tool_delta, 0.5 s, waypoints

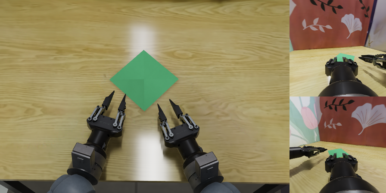R 53 871 386, -37 22 90, 93 0 38, 31. L -69 873 413, 29 21 93, 95 0 -30, 31. Camera 927, 0 90 43, 100 0 0

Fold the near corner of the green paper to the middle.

R508503491497502500501 L510496491502503500501
